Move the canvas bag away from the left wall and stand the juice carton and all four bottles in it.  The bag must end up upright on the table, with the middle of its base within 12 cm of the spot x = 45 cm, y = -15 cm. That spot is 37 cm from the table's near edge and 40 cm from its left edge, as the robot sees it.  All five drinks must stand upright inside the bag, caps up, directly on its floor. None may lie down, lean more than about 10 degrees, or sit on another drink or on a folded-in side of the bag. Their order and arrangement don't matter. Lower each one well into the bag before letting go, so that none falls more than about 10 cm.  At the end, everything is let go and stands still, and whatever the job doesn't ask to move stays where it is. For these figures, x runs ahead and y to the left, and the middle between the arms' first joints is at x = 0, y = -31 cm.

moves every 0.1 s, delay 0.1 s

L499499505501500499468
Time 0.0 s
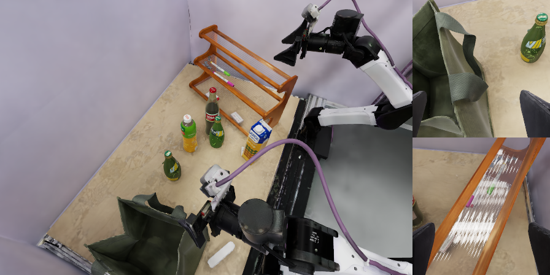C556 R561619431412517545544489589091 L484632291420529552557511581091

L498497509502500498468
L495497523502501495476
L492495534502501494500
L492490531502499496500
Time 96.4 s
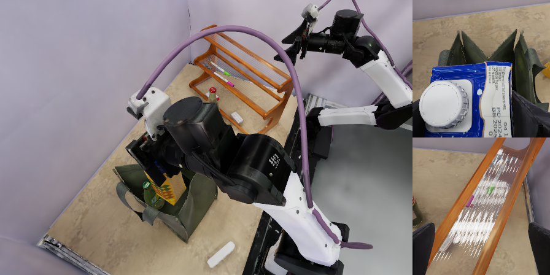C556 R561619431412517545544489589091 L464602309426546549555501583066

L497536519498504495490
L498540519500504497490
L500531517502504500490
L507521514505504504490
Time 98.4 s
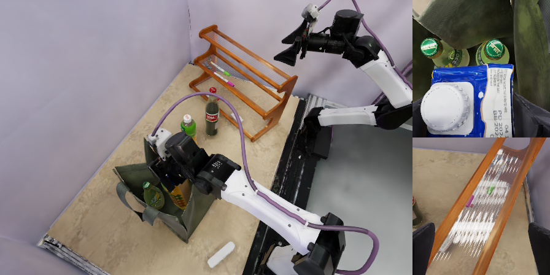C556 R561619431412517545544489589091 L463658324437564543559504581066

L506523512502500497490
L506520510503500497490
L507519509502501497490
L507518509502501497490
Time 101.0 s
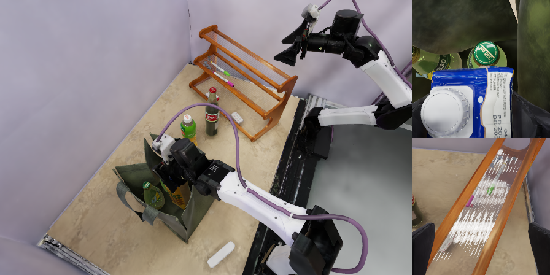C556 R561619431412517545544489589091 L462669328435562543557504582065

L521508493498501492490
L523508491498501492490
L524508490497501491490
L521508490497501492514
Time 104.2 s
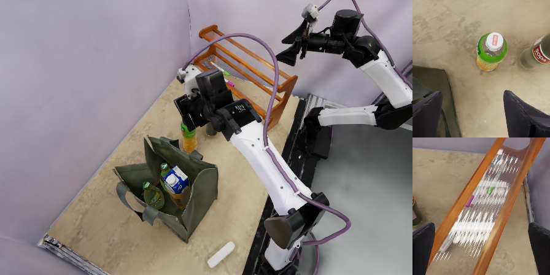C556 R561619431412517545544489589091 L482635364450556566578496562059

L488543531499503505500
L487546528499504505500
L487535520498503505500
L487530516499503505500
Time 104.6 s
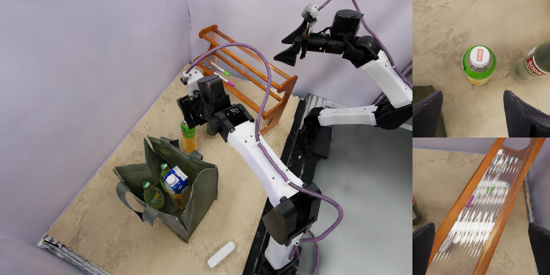C556 R561619431412517545544489589091 L481644373452553570581496559059

L487526513499503505500
L487529511499503504500
L488530508497503503500
L488529507497503503500
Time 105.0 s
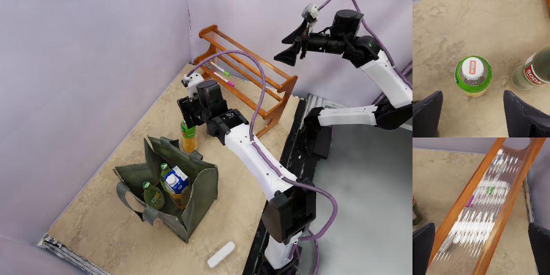C556 R561619431412517545544489589091 L481649378453549574584496555059

L489526504496502503500
L489525502496501502500
L488525501495500502500
L487527500495500502500
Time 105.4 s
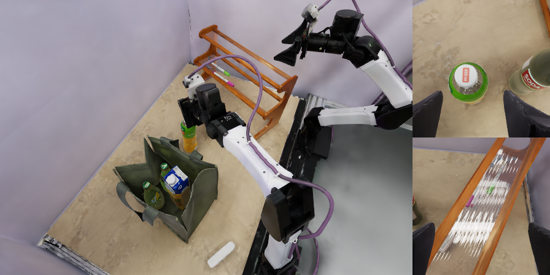C556 R561619431412517545544489589091 L481651381456546577586496551059

L486529500494500502500
L486529498494500501500
L486526497494499501500
L487523494494498501500
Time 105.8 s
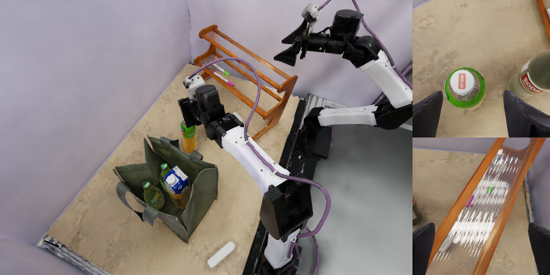C556 R561619431412517545544489589091 L480653383457544579587497549059

L487522493493498501500
L487522492493497501500
L487522492493497500500
L488520493493497500500
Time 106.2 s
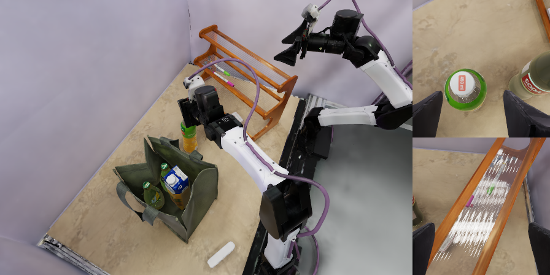C556 R561619431412517545544489589091 L480654383457544579587498549059

L492516494495498500500
L496509495496498500500
L500503496
L500499497
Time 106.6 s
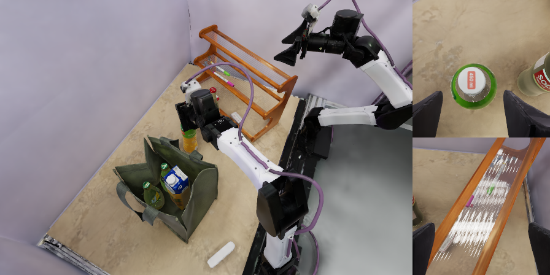C556 R561619431412517545544489589091 L477659382457548576587500549059

L500498498
L501497499
L501496500
L501495501
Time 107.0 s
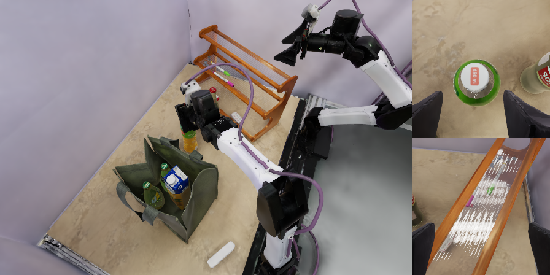C556 R561619431412517545544489589091 L477660381456549575586500551059

L501495502
L501494502
L501495502
L501495502
L501495502
L501495502
L500495502
L500495501
L500496501
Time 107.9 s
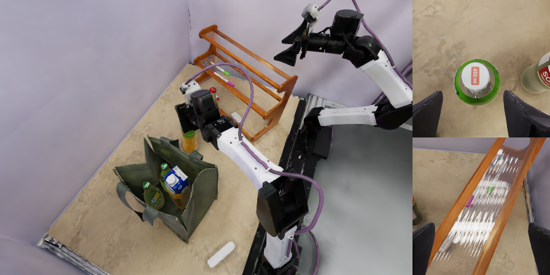C556 R561619431412517545544489589091 L477660381456549575586500551059

L500498501
L500498500
L498501503
L496505507
L493510512
L491517515
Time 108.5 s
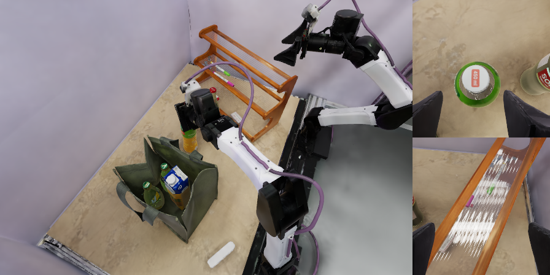C556 R561619431412517545544489589091 L477658381455548575586500551059

L491523516
L492523514
L494516512
L493509511
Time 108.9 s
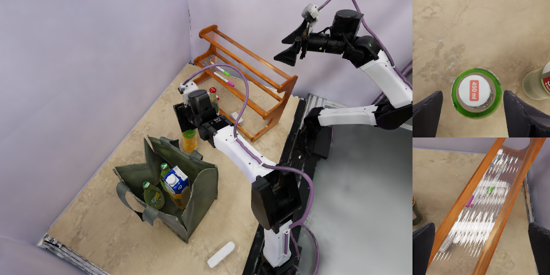C556 R561619431412517545544489589091 L475664384456550574586500551059

L494507511
L494508511
L494511511
L495513510
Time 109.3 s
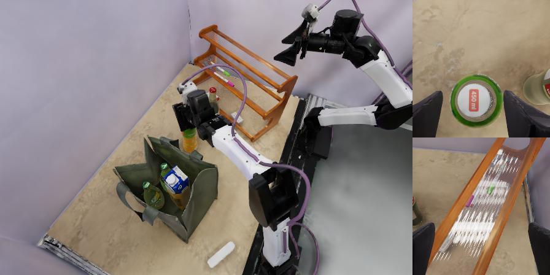C556 R561619431412517545544489589091 L474665386456549575586500551059

L496510509
L497507507
L497505506
L497504505
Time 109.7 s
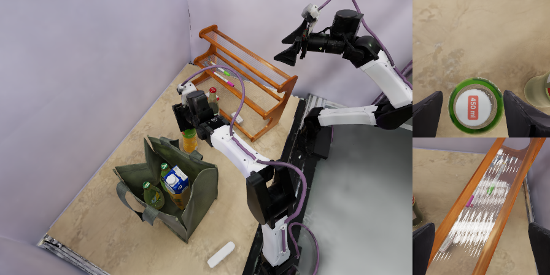C556 R561619431412517545544489589091 L473667387456550575586500551059

L497505505
L498506504
L499504503
L500502501
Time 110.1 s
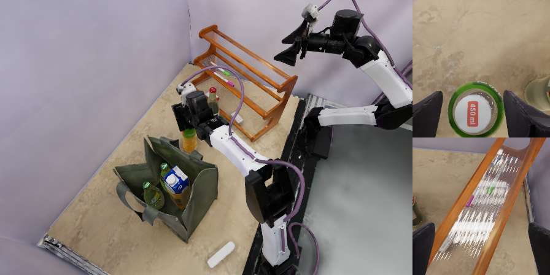C556 R561619431412517545544489589091 L473668388456549575586500551059

hold
hold
hold
hold
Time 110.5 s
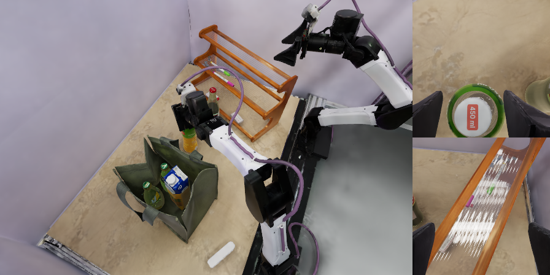C556 R561619431412517545544489589091 L472668389455548575586500551059

hold
L501500499500500500460
L501500499500500500460
L501500499500500500460
L501501498499500500472
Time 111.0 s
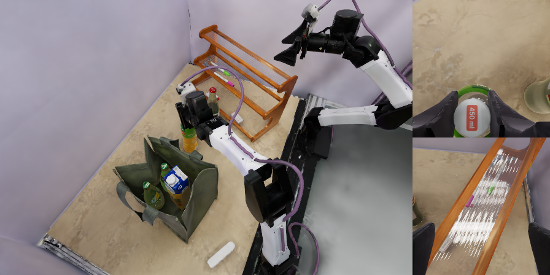C556 R561619431412517545544489589091 L472668389455548576586500551029

L501501498499500500473
L501502498499500500473
L498488503503500502490
L495474508507500504490
L497461505507500504490
L499449502506500504490
L505430493507500504490
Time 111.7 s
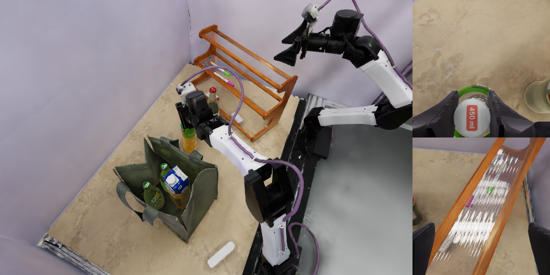C556 R561619431412517545544489589091 L473668389456549575586500551028

L510412486509499505490
L507414489512499507490
L504415493514499509490
L500419499516499510490
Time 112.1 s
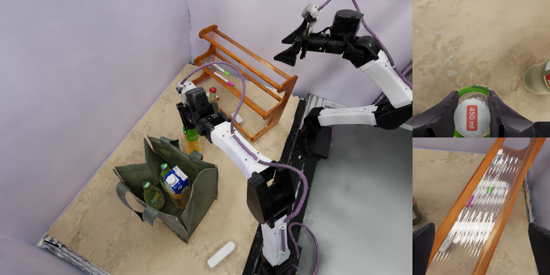C556 R561619431412517545544489589091 L475665384458557571586500551028

L497424504517499510490
L505412492518498511490
L505414492517498510490
L505418493517498510490
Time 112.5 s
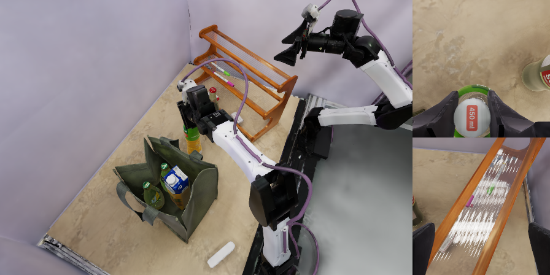C556 R561619431412517545544489589091 L476660383457555571586501551028

L511414485516498510490
L516416476514498508490
L514429479512498507490
L519422472513498507490
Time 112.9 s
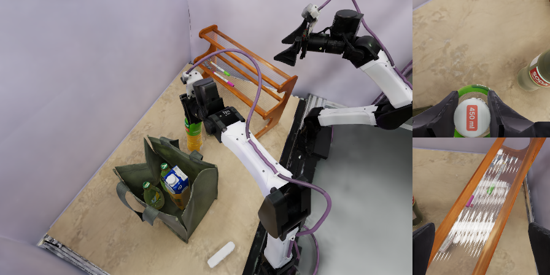C556 R561619431412517545544489589091 L479647378454549574586501552028

L521418468514497508490
L516431476512497507490
L519428471512497507490
L521425468512497507490
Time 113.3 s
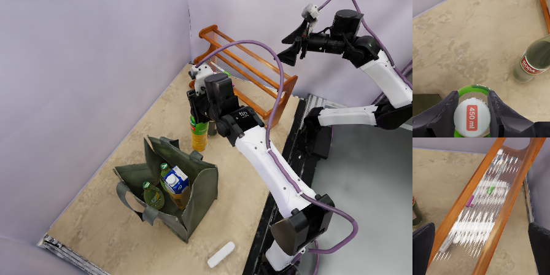C556 R561619431412517545544489589091 L486633369453546575585502553028

L524420462513496507490
L518429469513497507490
L520423467514496507490
L520422465515496508490
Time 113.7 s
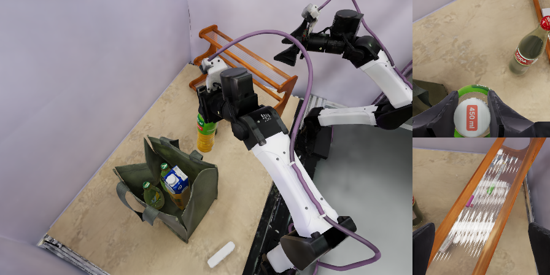C556 R561619431412517545544489589091 L492620360451542576584502554028

L523420462514495508490
L518435470513496507490
L518432466513496507490
L515436466512495506490
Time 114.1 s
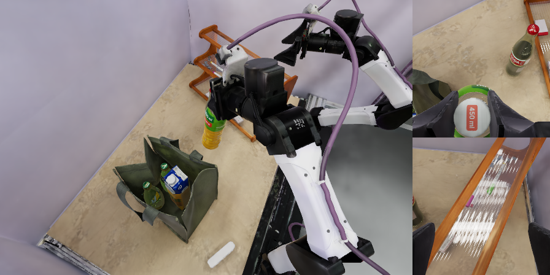C556 R561619431412517545544489589091 L499605351448536578584502555028

L516437465511495506490
L513445473511496506490
L507460483509496504490
L499480496505496502490
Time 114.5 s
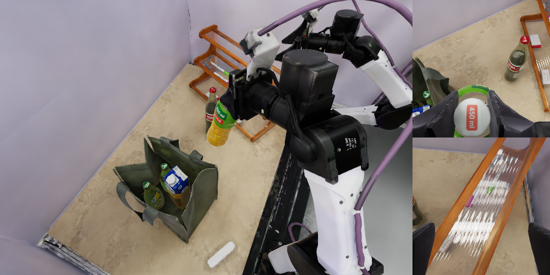C556 R561619431412517545544489589091 L506588339445526579582502556028

L495491504503497501490
L493493508503497501490
L494490509505498502490
L494485509507498503490
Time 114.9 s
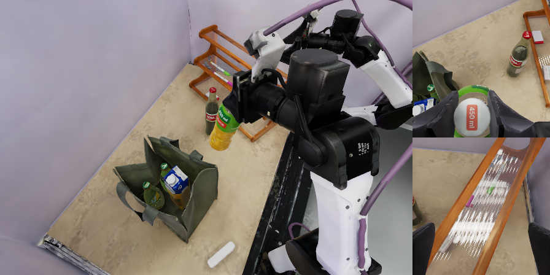C556 R561619431412517545544489589091 L507588337444529578582503558028

L494482509508498503490
L494481509509498503490
L495482509509499503490
L497483508508499503490
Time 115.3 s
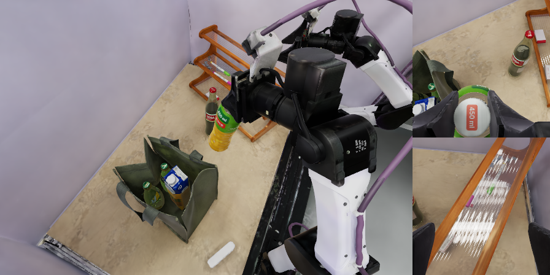C556 R561619431412517545544489589091 L506588338443529577581503559028

L498485505507500503490
L499490503505500502490
L499494502
hold
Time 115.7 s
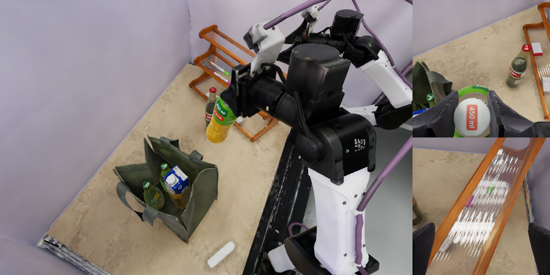C556 R561619431412517545544489589091 L505584340442523578581501559028

hold
L501503498
L501503498
L502500497
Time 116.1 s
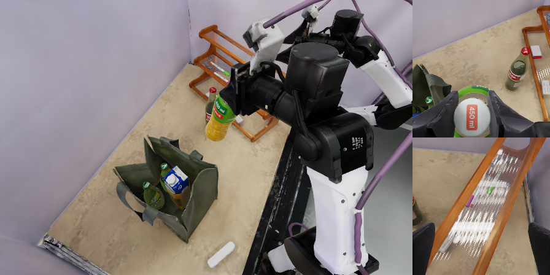C556 R561619431412517545544489589091 L505584341442522578581501559028

L502499497
L502498496
L502498496
L499499493
L496499491500499500490
L487500483499497500490
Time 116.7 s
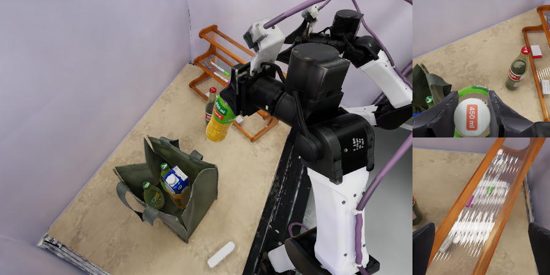C556 R561619431412517545544489589091 L505584340442522579581501559028

L478502477498495500490
L471505471498493499490
L469507468497493499490
L472509470496495499490
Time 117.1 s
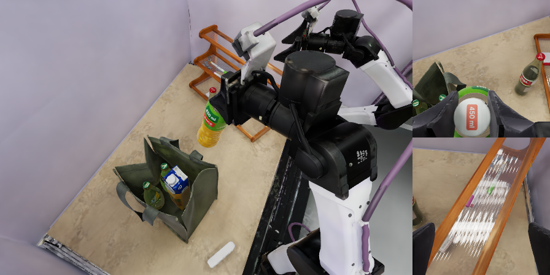C556 R561619431412517545544489589091 L497582331435520573575499566028

L474507473496497499490
L473509475496498499490
L472510475496498499490
L472510473496497499490
